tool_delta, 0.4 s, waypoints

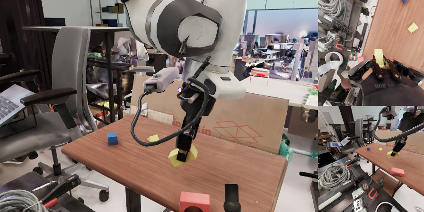R 57 284 461, -18 98 6, 30 0 95, 29. Camera 369, 0 34 94, 100 0 0

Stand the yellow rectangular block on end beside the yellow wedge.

R548554512501443514471
